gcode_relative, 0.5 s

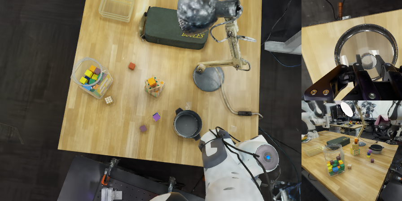R 393 -306 101, 0 0 -100, -2 100 0, 28. Camera 311 3 1109, 19 6 -98, 31 -95 0

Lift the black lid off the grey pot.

G91 G1 X101.8 Y43.7 Z-23.6 A0.2 B-0.6 C0.1 S0.4
